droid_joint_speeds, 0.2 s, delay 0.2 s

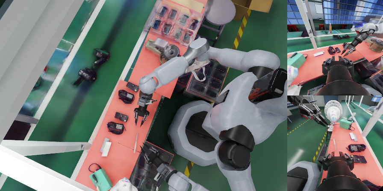R joints -7 81 -45 73 21 -29 -52, 413 249 58, -14 71 -69, 98 19 0, 27. L joints 134 -47 -75 -132 -54 19 11, 334 345 164, 79 -27 -56, -28 -96 7, 21. Camera 325 340 1365, 11 -20 -97, -89 -46 0

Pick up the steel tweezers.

[-0.01, 0.12, -0.04, -0.12, -0.02, 0.04, 0.01, 0.71, 0.00, 0.00, 0.00, 0.00, 0.00, 0.00, 0.00, 0.78]
